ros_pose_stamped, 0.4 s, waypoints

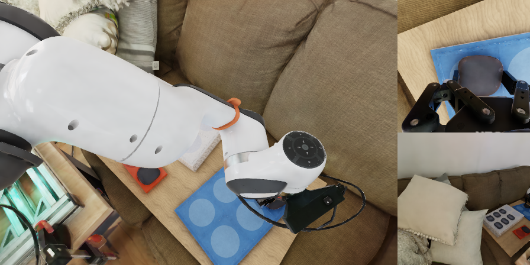R 494 -533 220, 4 -5 -100, -96 28 -5, 74. Camera 278 -518 880, 30 42 -86, 70 -71 -11
pose: {position: {x: 0.4940, y: -0.5327, z: 0.2198}, orientation: {x: -0.599, y: 0.800, z: -0.032, w: 0.000}}
gripper: {position: 0.0738}

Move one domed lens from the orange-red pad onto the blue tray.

pose: {position: {x: 0.5059, y: -0.5241, z: 0.2115}, orientation: {x: -0.592, y: 0.805, z: -0.025, w: 0.004}}
gripper: {position: 0.0343}
